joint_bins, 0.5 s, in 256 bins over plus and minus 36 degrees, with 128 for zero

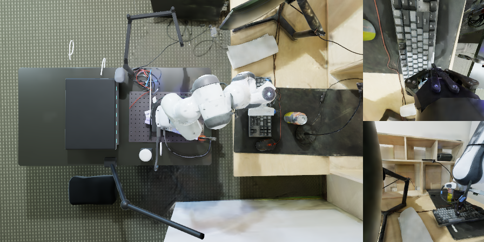R joints 37 9 -20 -150 9 159 -84, 414 111 71, -1 0 -100, -100 -1 1, 0. Camera 4 -25 1945, 0 0 -100, 100 1 0

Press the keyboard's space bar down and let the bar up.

123 142 134 132 145 137 114 0
